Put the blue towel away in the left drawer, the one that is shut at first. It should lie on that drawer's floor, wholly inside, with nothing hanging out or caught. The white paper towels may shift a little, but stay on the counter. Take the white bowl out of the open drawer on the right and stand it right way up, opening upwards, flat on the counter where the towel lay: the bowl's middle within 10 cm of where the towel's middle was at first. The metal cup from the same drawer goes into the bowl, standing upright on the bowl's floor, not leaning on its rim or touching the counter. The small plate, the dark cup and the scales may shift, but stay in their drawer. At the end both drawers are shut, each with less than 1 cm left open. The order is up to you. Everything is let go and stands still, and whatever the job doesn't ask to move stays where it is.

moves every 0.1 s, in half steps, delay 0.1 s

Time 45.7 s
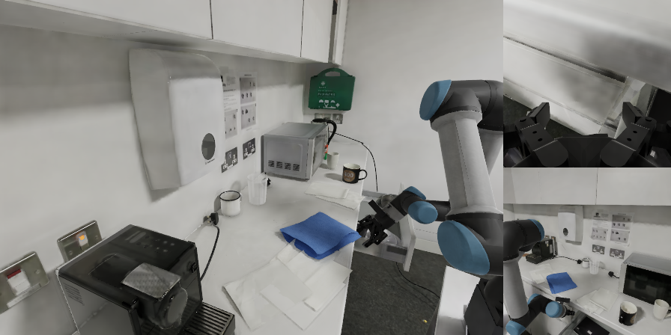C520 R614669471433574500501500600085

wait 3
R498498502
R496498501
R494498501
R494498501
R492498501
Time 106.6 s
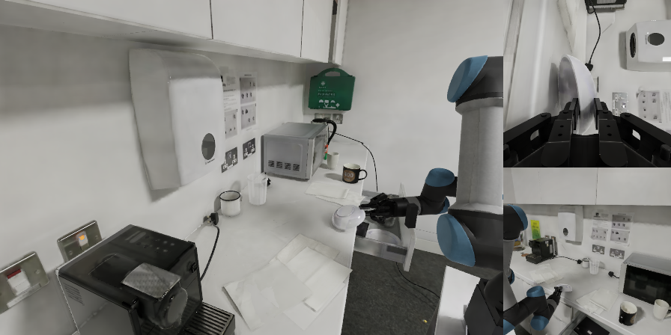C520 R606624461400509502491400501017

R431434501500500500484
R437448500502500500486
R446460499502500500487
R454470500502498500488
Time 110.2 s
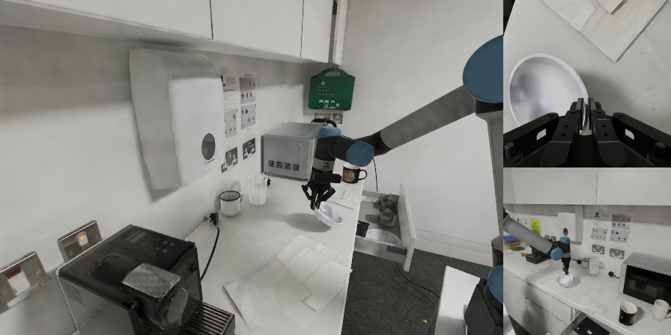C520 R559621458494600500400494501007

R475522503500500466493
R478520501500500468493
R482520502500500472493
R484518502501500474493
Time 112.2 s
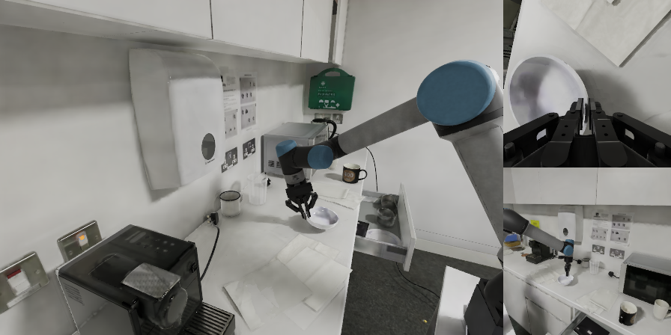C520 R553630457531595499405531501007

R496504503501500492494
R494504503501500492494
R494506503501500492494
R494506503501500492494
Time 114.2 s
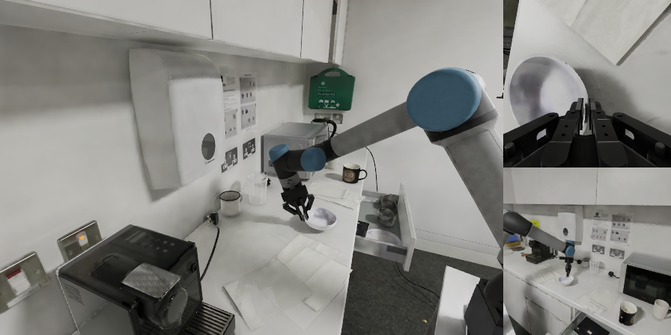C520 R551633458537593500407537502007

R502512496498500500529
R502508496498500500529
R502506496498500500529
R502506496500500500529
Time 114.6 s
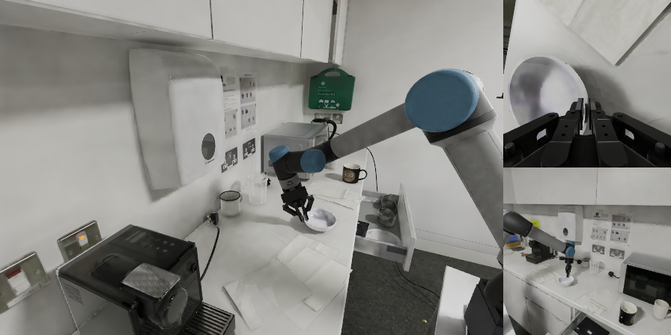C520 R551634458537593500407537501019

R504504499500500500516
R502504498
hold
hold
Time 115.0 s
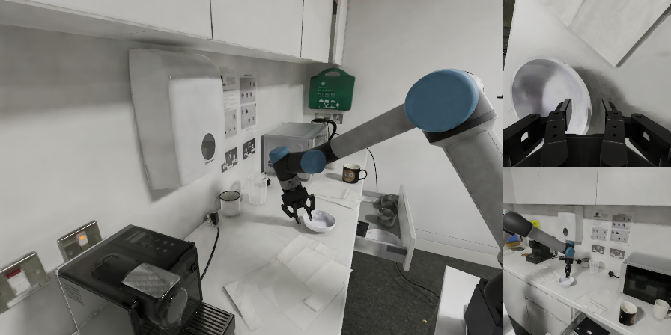C520 R551634458537593500407537501035

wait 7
R492466501
R484432502
R483400504
R485374506
R489394505
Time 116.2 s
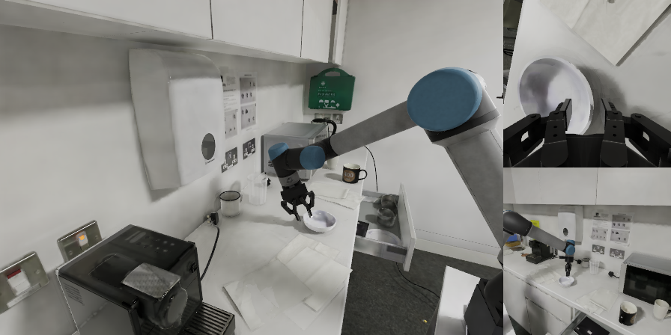C520 R550627458537593499407537501035

R494420503
R496450501
R496470499
R496482499
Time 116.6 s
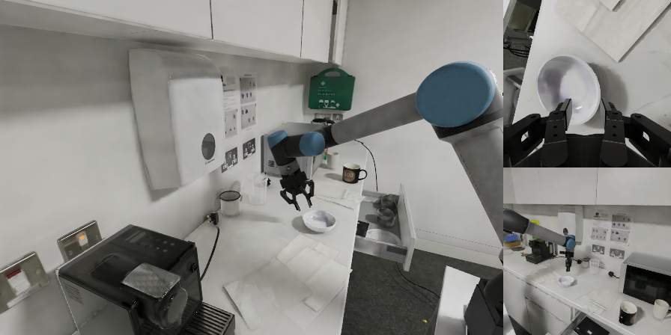C520 R550619458537593499407537501035

R496492499
hold
R498506500
R500508500
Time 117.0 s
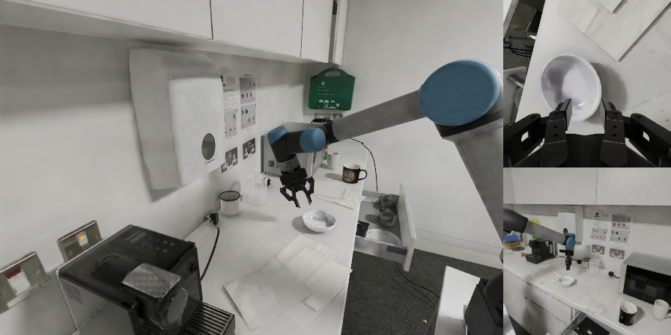C520 R550616458537593500407537501035

R500508500
R500508500
R502508498
R502508498
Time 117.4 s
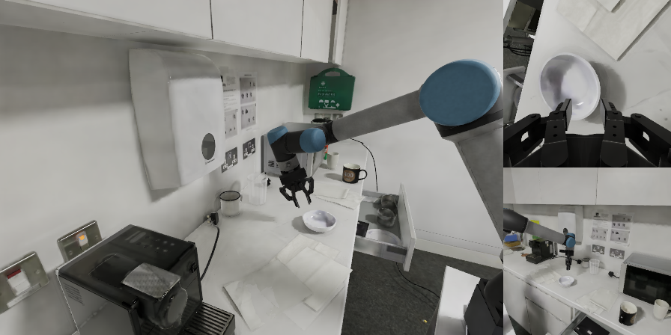C520 R549616459536593500407536502035

R502508498
R502508498
R502506498
hold
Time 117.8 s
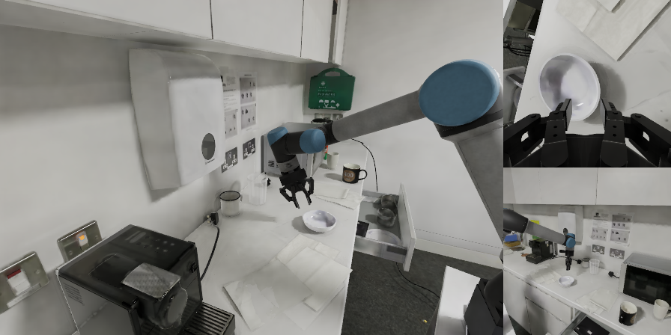C520 R549617458536593500407536502035

hold
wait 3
R507500511500504502500
R529504540501518504500
R564512583505538507500
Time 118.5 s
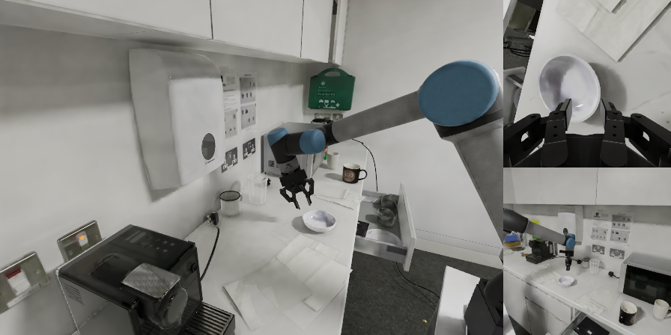C520 R550618459537593499407537502035

R610520631511562511500
R661526678516588516500
R640522651514574514500
R681524673518592516500
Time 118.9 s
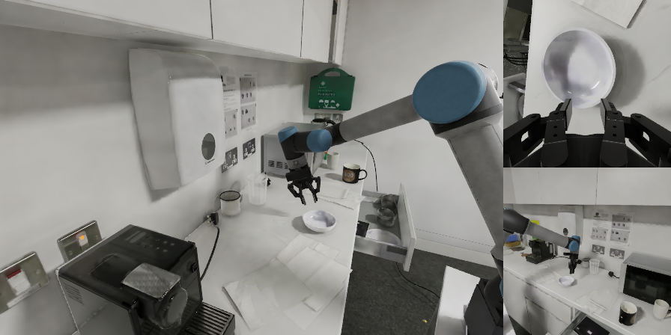C520 R563621475531595494409532528035

R724524688520606517500
R688516653516588514500
R737518666520604517500
R680510620515578512500
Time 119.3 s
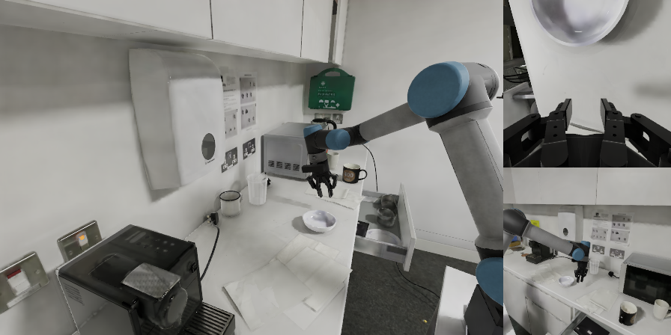C520 R586625494522597490425524562035

R731514631518596514500
R679508598515574510500
R732510606519592512500
R775512606521606513500
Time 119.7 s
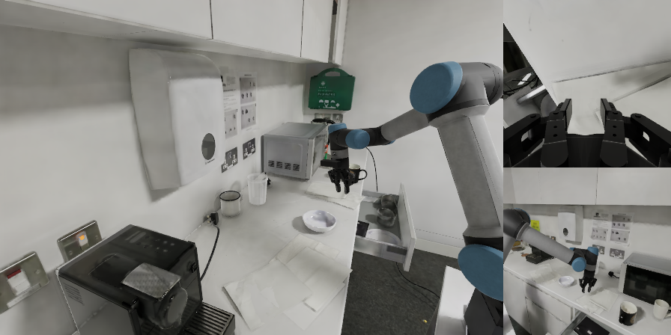C520 R610627508514599490451516586035

R729508584517588510500
R758508578519596510500
R764506562519596510500
R710502545515576508500
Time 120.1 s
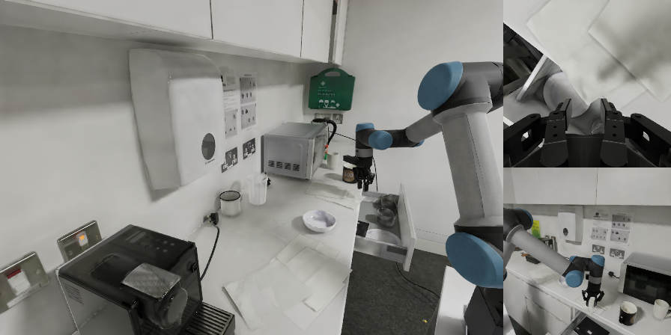C520 R640630519506600493488508599035

R710502533515574508500
R685500522513564506500
R651498515511552505500
R608494510510538503500
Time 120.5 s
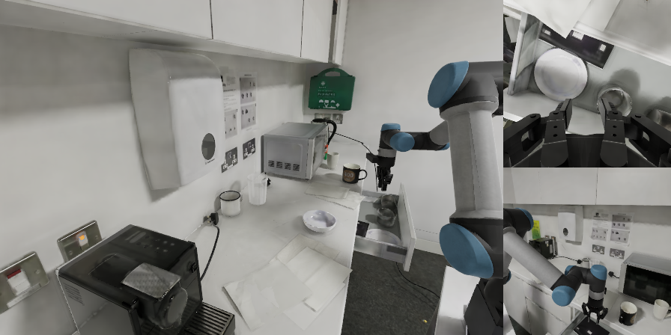C520 R662631522501600496514503599035

R568492507506524503500
R538490505504512501500
R520490503504506501500
R510488503
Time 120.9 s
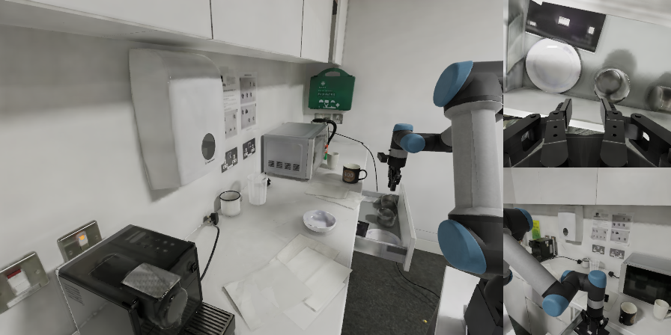C520 R671632523500600498526502597035

R506488503
R504490502
R504492502
R502496502
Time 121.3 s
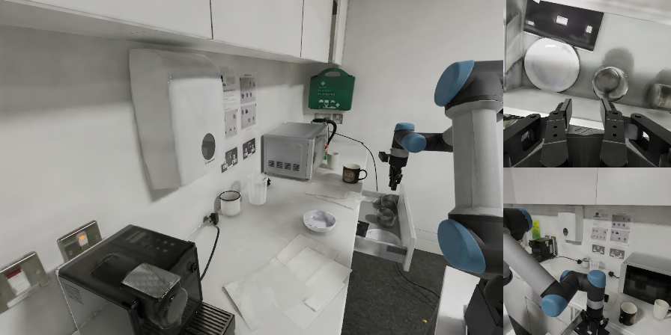C520 R672631523500600500527500596035

hold
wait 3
R501518504
R508564513502500498500
R515626522504500499500
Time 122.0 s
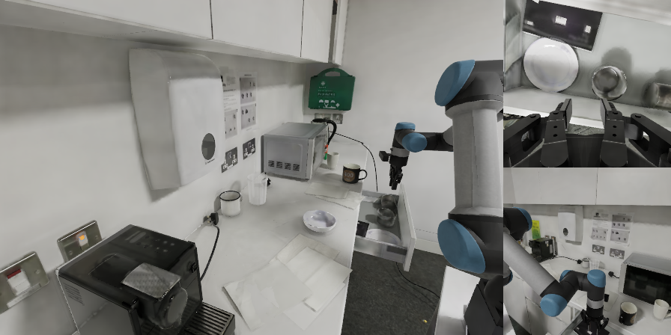C520 R673631524500600500527500596035

R523686525508500497500
R528726520510500497500
R527732510510500497500
R520696499508500497500
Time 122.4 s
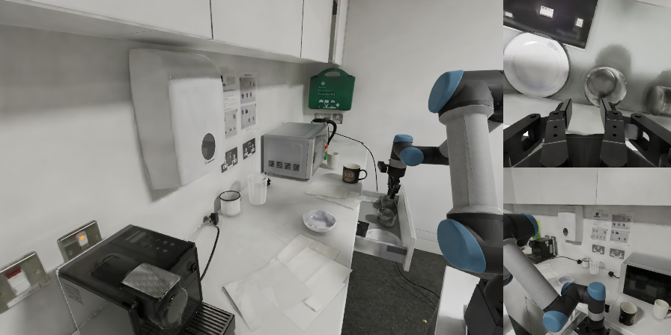C520 R676652527501600505527495596035

R513640494
R507590491
R503552490
R503530492
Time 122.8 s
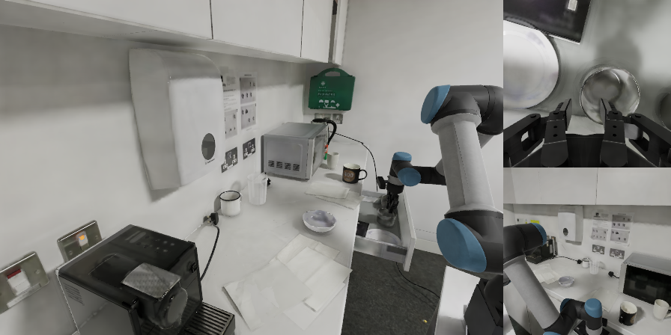C520 R677667527502600508527492596035

R501520492
R501514494
R501512494
R501508496
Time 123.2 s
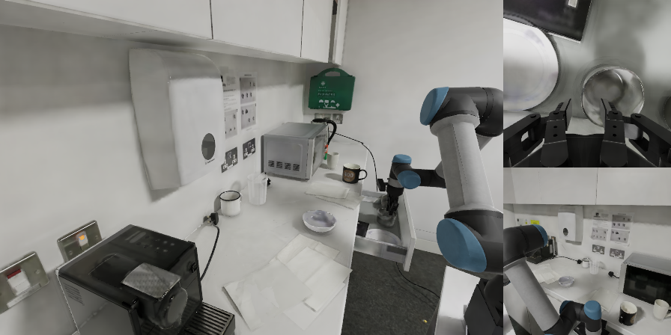C520 R677669527502600507527492596035

R500504498
hold
hold
hold
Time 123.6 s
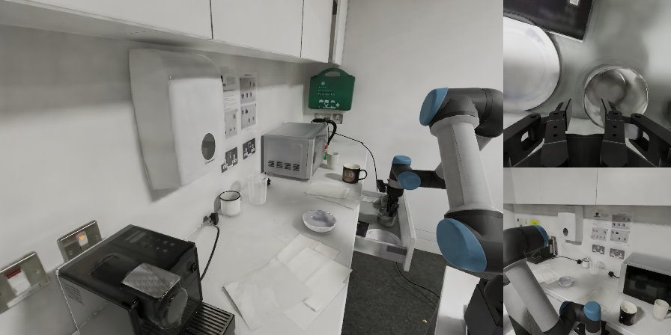C520 R677670526502600507527493596035

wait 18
R500512500
R500524498
R500536498
R501538496
R499544496
R499548496
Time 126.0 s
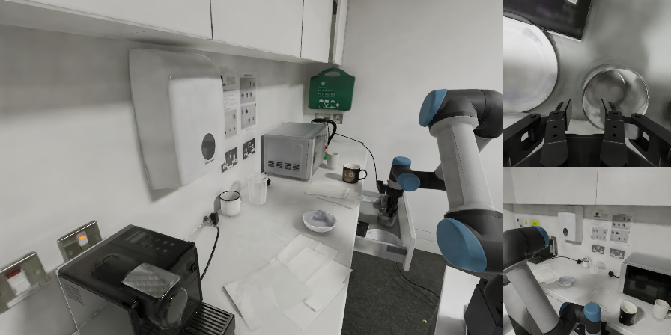C520 R677672527502600508527492596035

R499544496
R499542496
R499538496
R499532494
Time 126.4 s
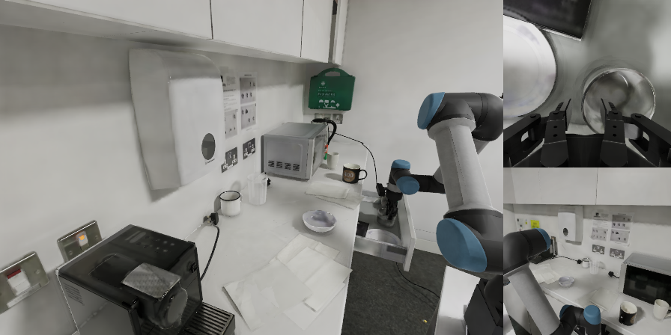C520 R677676527502600508527492596035

R499524494
R499520494498500500465
R499516494498500500465
R499514494498500500465
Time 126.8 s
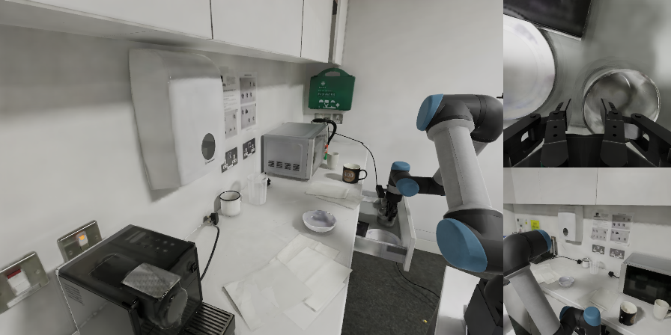C520 R677677527502600508527492596034

R499512496
R499510496498500502480
R499508496498500500494
R499504494498500502495
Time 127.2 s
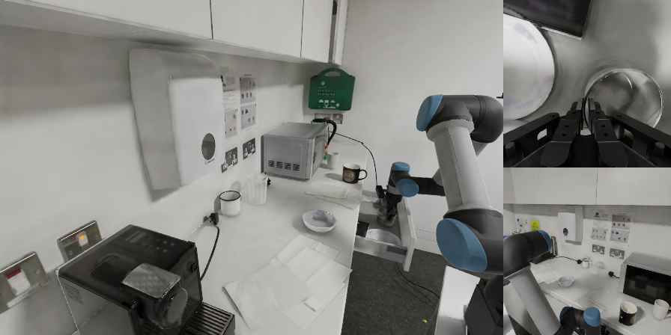C520 R678678527502600508527492596005

R499504494498500502495
R499504494
R499504494
R499504494
R499504494
R499504494
R499504494
R499504494
R499504494
R499492494
R499482494
R499440494
R499400496
R493362491
R486338486
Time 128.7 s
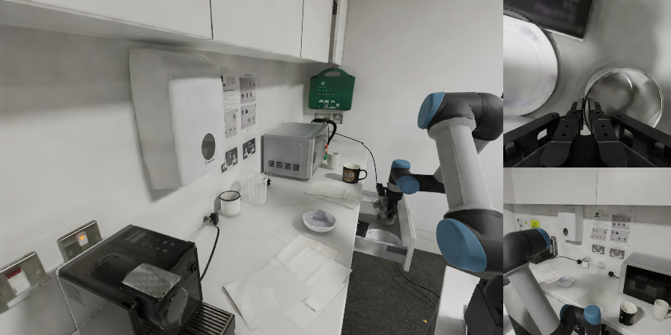C520 R677671526502600506527493596005

R468332468
R450332449
R456372454
R443380442
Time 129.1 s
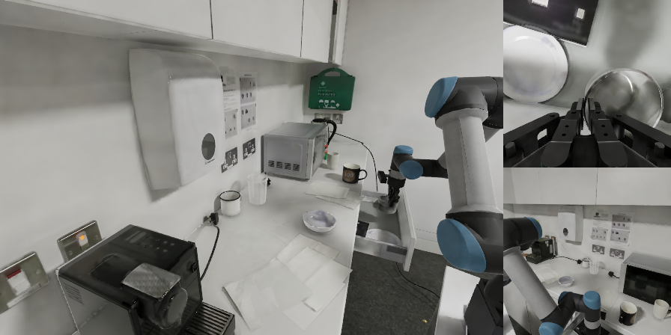C520 R674652523502600506527493596005

R434382433
R421376423
R414368414
R430396431
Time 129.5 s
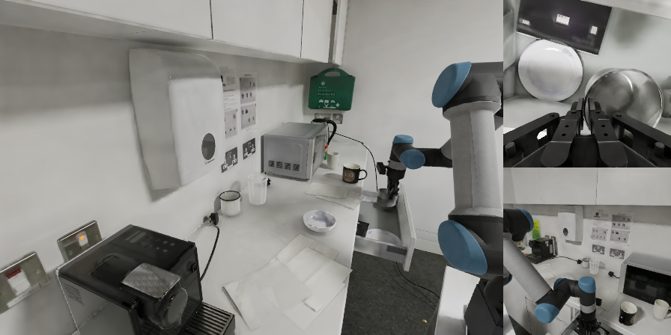C520 R667641517502600506527493596005

R429394428
R427392426
R420382419
R414372412
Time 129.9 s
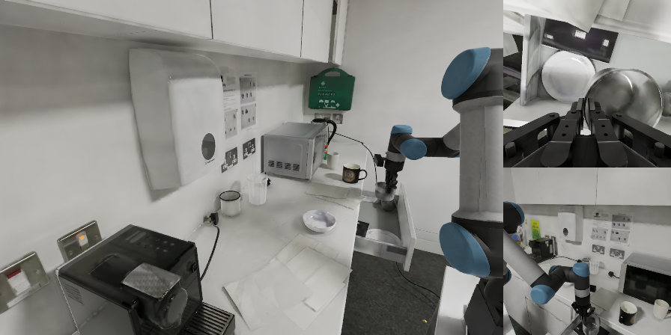C520 R657626507502600506527493596005

R433398429
R452428447
R472456468
R486476480
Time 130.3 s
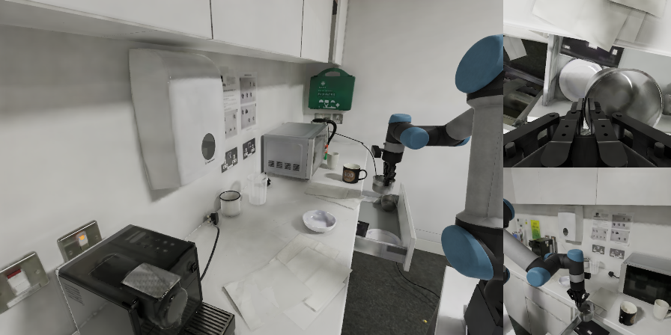C520 R649615500502600507527493596005

R493488489
R501498496
R504504502
R505508505
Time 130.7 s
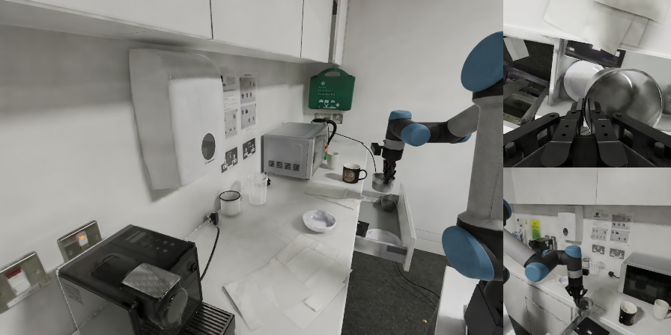C520 R648613498502600507527493596005

R505508507
R505508507
R503508504
R503506504
R502502502
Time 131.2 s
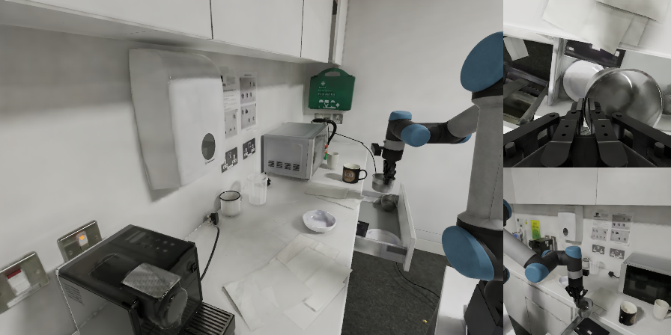C520 R648614498502600507527493596005

hold
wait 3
R484498498
R439500488
R375502472
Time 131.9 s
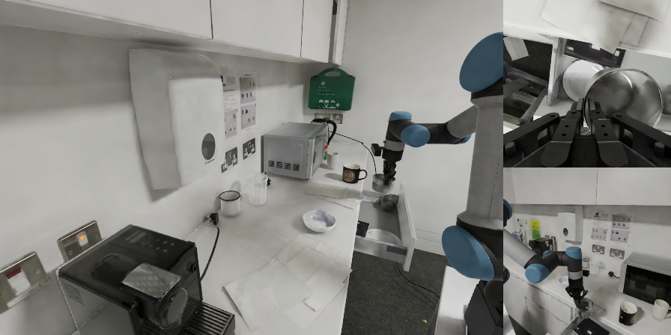C520 R648614498502600507527493596005

R303504448
R237506416
R278504423
R248506391
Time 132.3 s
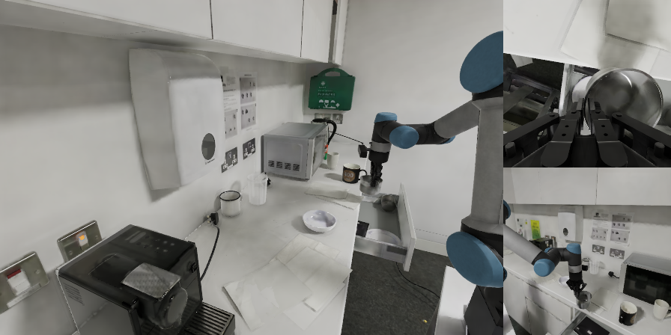C520 R628614493502600507527493596005

R313504414
R282506377
R260508344
R305506366
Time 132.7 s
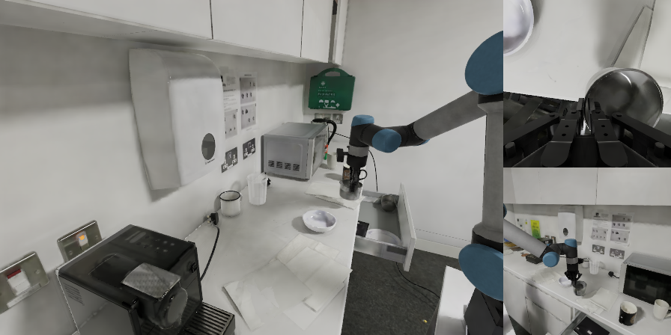C520 R599615480501600507527493596005

R297508339
R310508328
R326506328
R362506353
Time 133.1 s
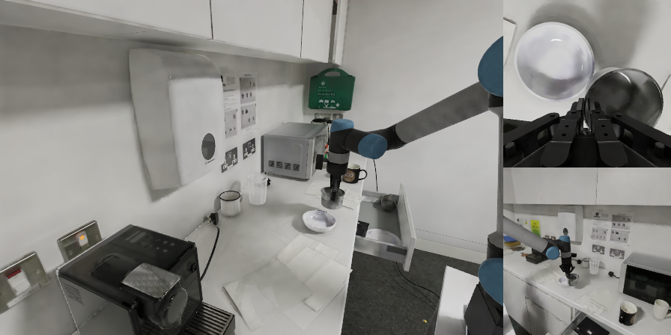C520 R577615464501600507527493596005

R407504395
R446504435
R472502464
R486502482
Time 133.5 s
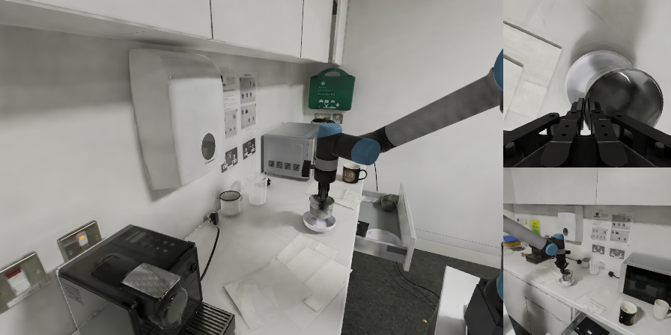C520 R564616450501600507527493596005

R493502491
R497502494
R499502496
hold
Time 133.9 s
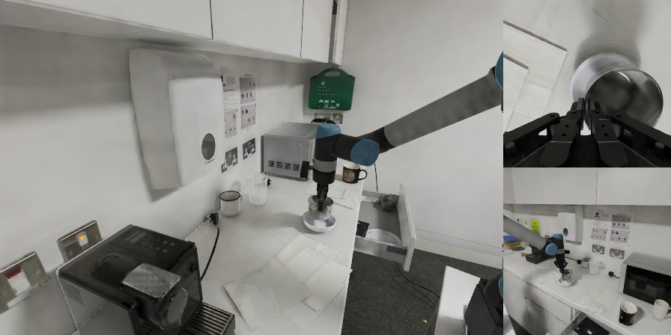C520 R563616448502600507527493596005

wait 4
R500512500
R500524500
R500532500
R502540500
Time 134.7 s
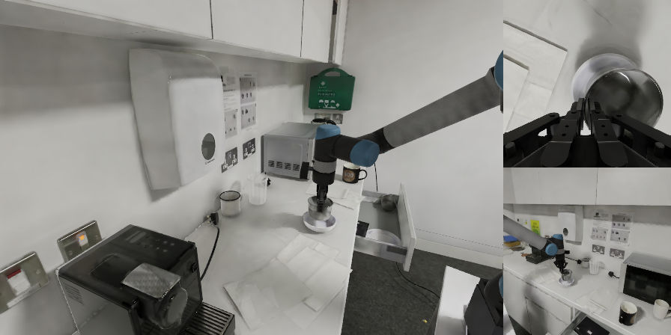C520 R563617448502600507527493596005

R502546500
R502542500
R502538500
R502534500
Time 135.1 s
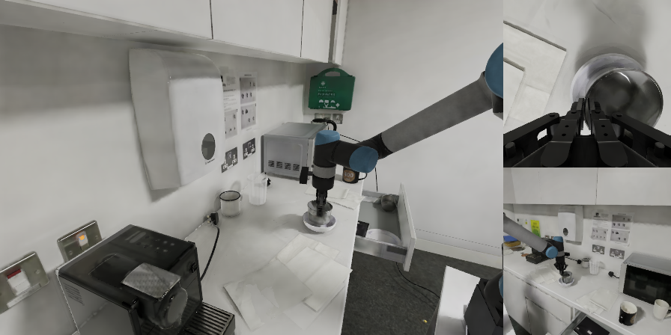C520 R563622448502600507527493596005

R502532500
R502530500
R502524500
R502516500
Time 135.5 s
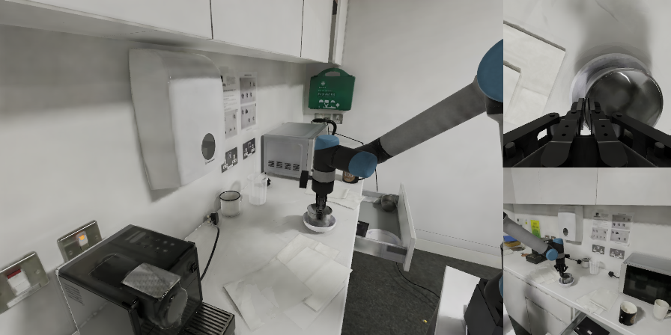C520 R563625448502600507527493596005

R502510500500500500523
R502506500500500500523
R502504500500500500523
R502502500500500500523
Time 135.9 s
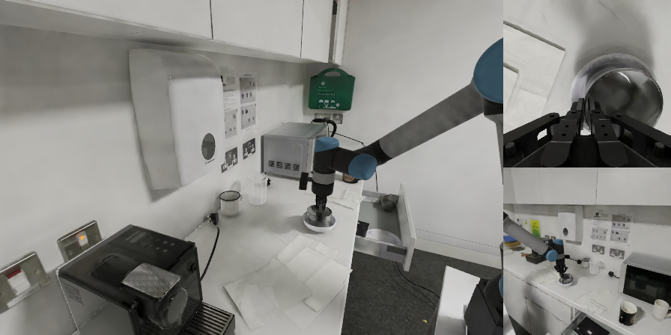C520 R563627448502600507527493596017

R502502500500500500510
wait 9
R500458500
R502414500
R531388508499502504472
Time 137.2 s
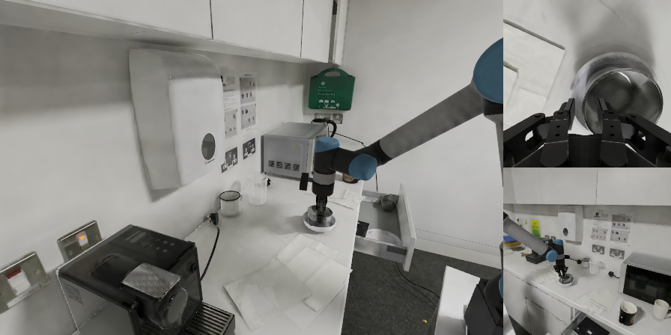C520 R563626448502600506527493596028

R560370518501504510472
R589370526500506516472
R609374530499508520490
R621380532499510522487
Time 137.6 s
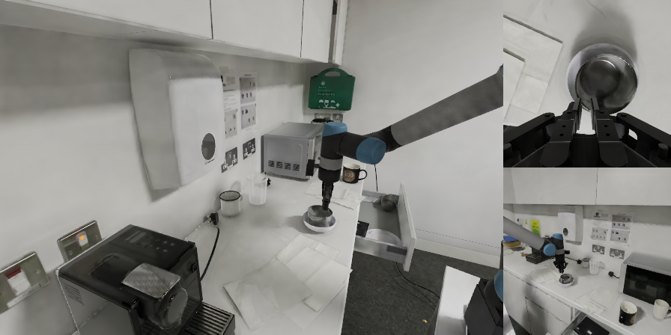C520 R571611450498600506529495596001

R627382530499510522500
R629384531499510524500
R631386531501510524500
R600412521502508518499
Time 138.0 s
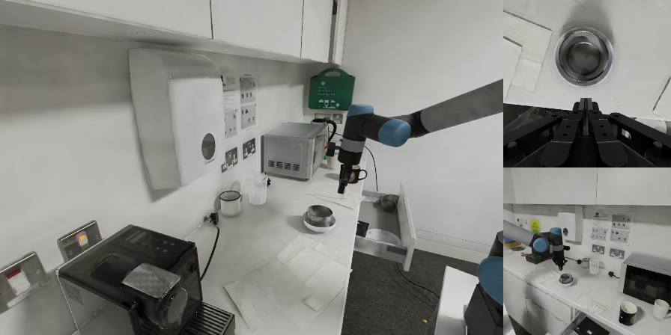C520 R586597455489599505533499594001

R569438513500504512499
R540464505501502506499
R520480503
R508488499
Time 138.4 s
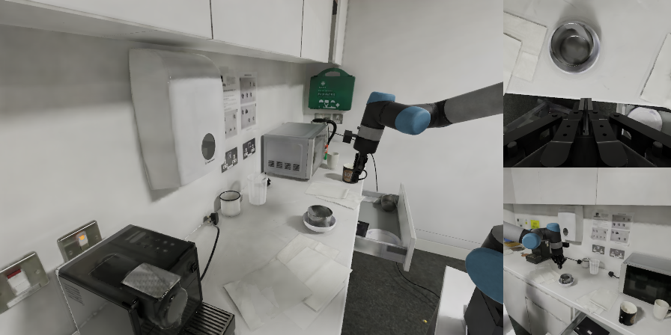C520 R594591456485599506535500594001

R502492498
R500494498
hold
hold
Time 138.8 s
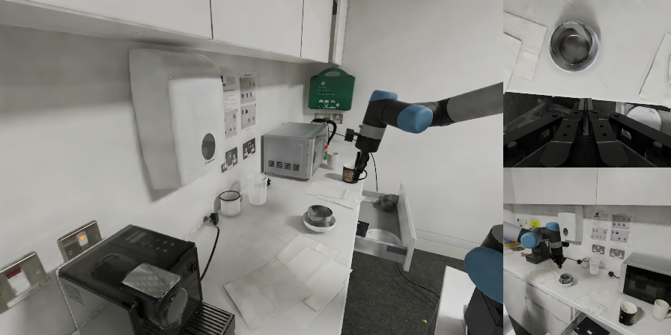C520 R595590456484599506535500594001

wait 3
R505508509
R524526529498500504499
R555552559495500505499
R595586593493502509499
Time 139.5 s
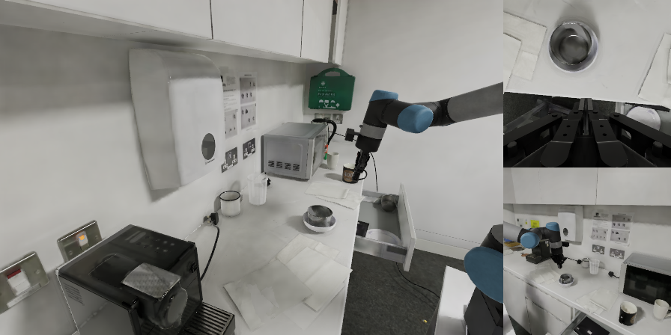C520 R596591458483598506535500594001

R639618623492502513499
R686648639494502517499
R657622611496502516499
R688638609498504518499
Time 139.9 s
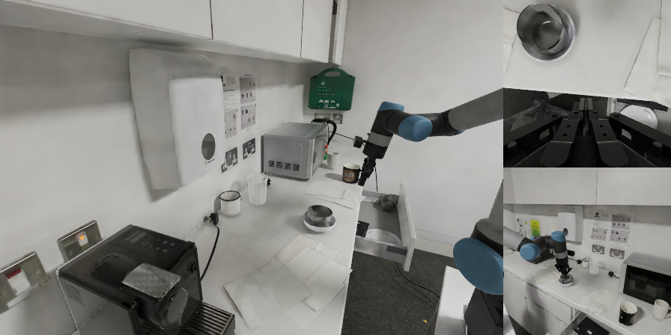C520 R610602470479598503536504593001

R719650599501504522499
R680622574502504518499
R711638565505506521499
R734646548509508523499
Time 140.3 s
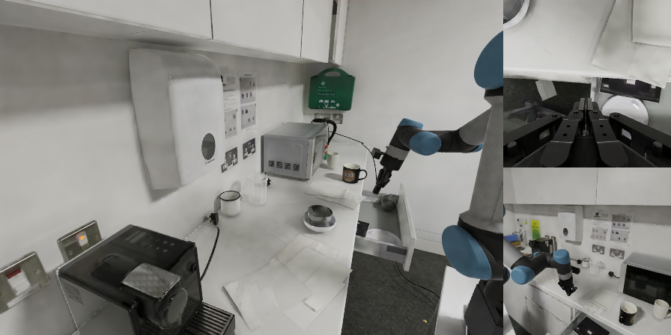C520 R635620484470595504537507593001

R689618532508506519499
R708626517511508522499
R712626501516508520499
R718628486520510521499
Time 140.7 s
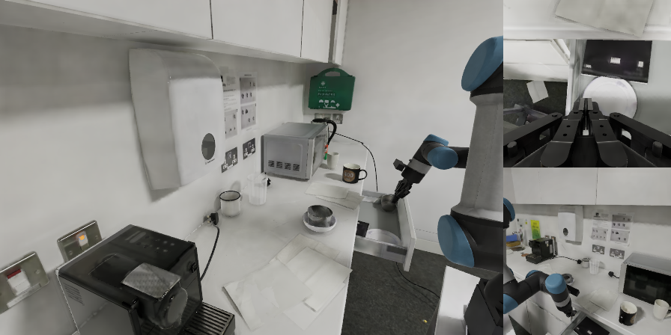C520 R660635488462592509539507592001

R707620474522510519499
R677604468520510517499
R631578470517508512499
R585552479511506507499
